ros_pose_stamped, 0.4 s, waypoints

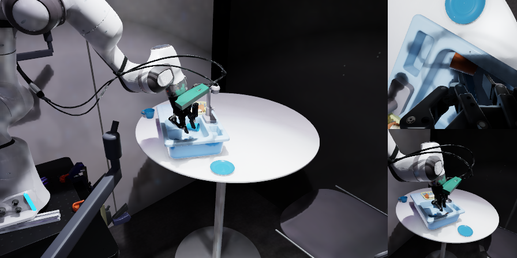R 609 -85 134, 27 -11 -96, -96 -8 -27, 34. Camera 39 -903 673, 51 71 -48, 81 -58 0
pose: {position: {x: 0.6089, y: -0.0850, z: 0.1344}, orientation: {x: -0.720, y: 0.678, z: -0.138, w: 0.056}}
gripper: {position: 0.0340}

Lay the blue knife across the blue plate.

pose: {position: {x: 0.6072, y: -0.0262, z: 0.1010}, orientation: {x: -0.809, y: 0.580, z: -0.091, w: 0.021}}
gripper: {position: 0.0337}
